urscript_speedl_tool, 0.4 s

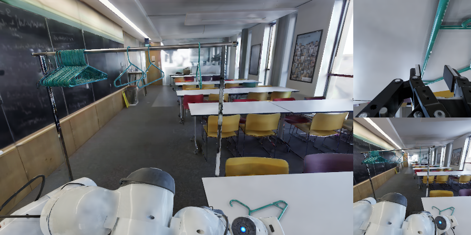R 359 714 546, 52 70 48, -67 -1 74, 38. Camera 772, -1 31 95, 100 3 0

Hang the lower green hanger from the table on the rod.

speedl(in_tool([0.039, -0.004, 0.043, 0.00, 0.00, 0.00]), a=5)
rq_move(145)
